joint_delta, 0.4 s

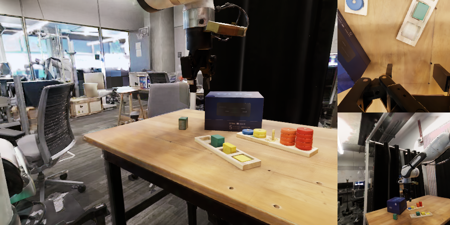R joints -1 1 14 -122 0 125 -82, 539 116 160, 4 -1 -100, -100 -8 -4, 59. Camera 59 -307 224, 63 75 -21, 76 -65 -3

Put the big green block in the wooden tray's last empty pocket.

R562691550688442464391499
